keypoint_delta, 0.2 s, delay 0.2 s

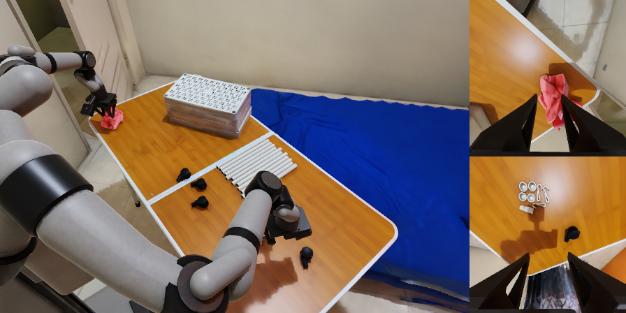R 133 733 388, 4 100 0, 98 -4 21, 67. L -527 785 978, 1 100 0, -97 1 24, 41. Camera 860, 0 73 69, 100 0 0

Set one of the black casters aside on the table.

R539528510506501509497500492 L503494502495500506503500502
